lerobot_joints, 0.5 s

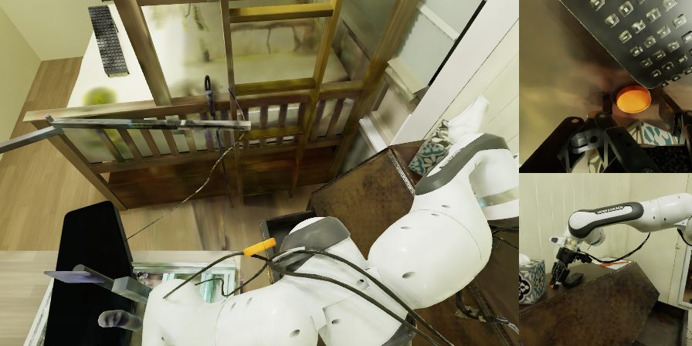R joints 11 44 20 -64 7 120 -61, 713 391 270, 4 40 -92, -99 11 0, 49. Camera 154 9 950, 0 56 -83, 100 0 0
{"j1.pos": 10.6, "j2.pos": 44.0, "j3.pos": 20.4, "j4.pos": -64.3, "j5.pos": 6.8, "j6.pos": 120.2, "j7.pos": -61.2, "grip.pos": 56}

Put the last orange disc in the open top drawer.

{"j1.pos": 10.7, "j2.pos": 43.9, "j3.pos": 20.3, "j4.pos": -64.3, "j5.pos": 6.7, "j6.pos": 120.2, "j7.pos": -61.1, "grip.pos": 52}
